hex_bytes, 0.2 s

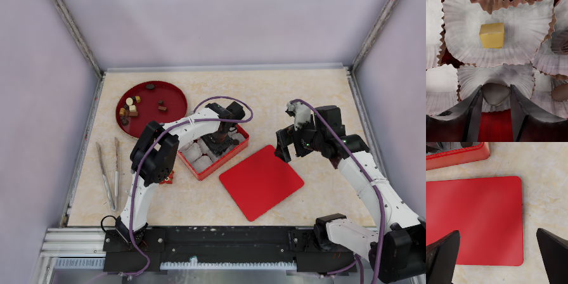R 216 792 422, -46 71 54, 84 14 53, 88. L -9 928 478, -16 97 20, 78 0 62, 31. Camera 959, -3 87 49, 100 3 0

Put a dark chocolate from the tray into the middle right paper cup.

80080080080080080000A7FE7F37FF7F58017FDC61
